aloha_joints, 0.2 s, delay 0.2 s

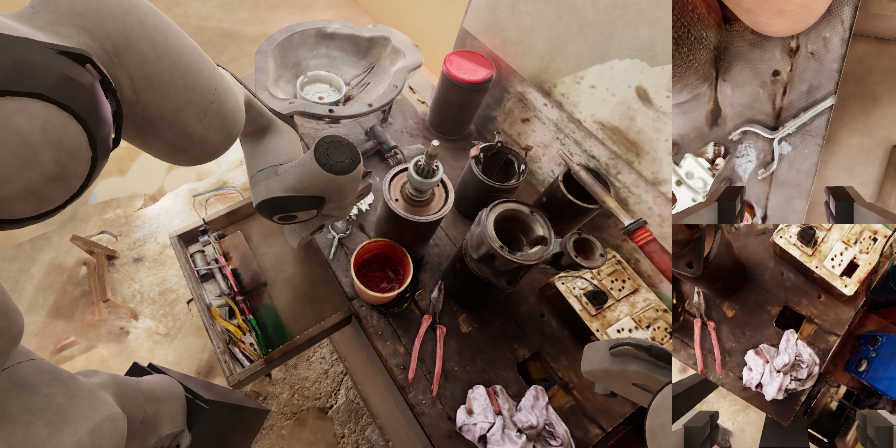R joints -1 -37 0 -158 0 120 44, 328 -306 314, -2 0 -100, 1 -100 0, 78. L joints 5 22 -15 -138 41 159 109, 482 192 78, 11 12 -99, -92 38 -6, 44. Camera 149 3 770, 43 22 -88, 47 -88 1
[0.080, 0.384, -0.258, -2.401, 0.718, 2.782, 1.908, 0.57, -0.014, -0.654, 0.002, -2.766, 0.005, 2.090, 0.766, 1.00]

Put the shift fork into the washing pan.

[0.078, 0.414, -0.255, -2.387, 0.722, 2.795, 1.892, 0.60, -0.014, -0.654, 0.002, -2.766, 0.005, 2.090, 0.766, 1.00]
